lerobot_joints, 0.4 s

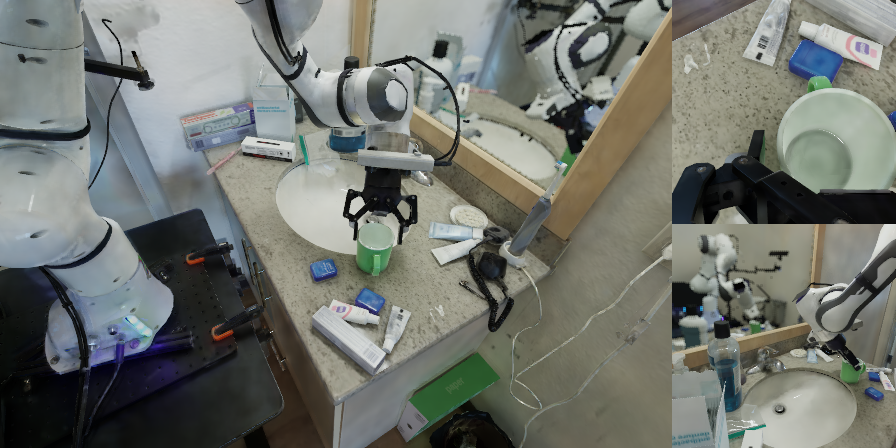R joints -7 23 4 -117 -37 109 -36, 474 -151 70, -39 -52 -76, -82 58 2, 87. Camera 157 -500 589, 37 60 -71, 86 -51 2
{"j1.pos": -7.1, "j2.pos": 22.7, "j3.pos": 4.3, "j4.pos": -117.4, "j5.pos": -37.2, "j6.pos": 109.3, "j7.pos": -36.3, "grip.pos": 99}

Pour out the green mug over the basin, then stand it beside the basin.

{"j1.pos": -7.1, "j2.pos": 21.6, "j3.pos": 4.3, "j4.pos": -119.1, "j5.pos": -37.4, "j6.pos": 110.6, "j7.pos": -34.8, "grip.pos": 42}
